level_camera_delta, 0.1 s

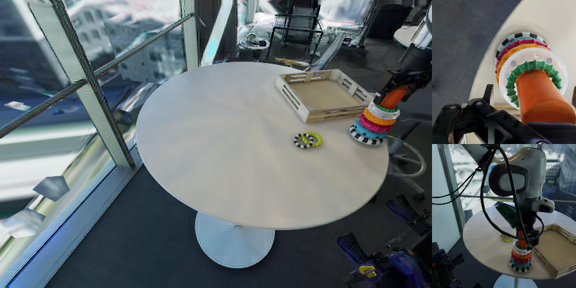R 531 363 534, 0 100 0, -98 0 -20, 88. Camera 502, 1 72 70, 100 -1 0

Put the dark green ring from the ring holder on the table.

R499510494500500500497
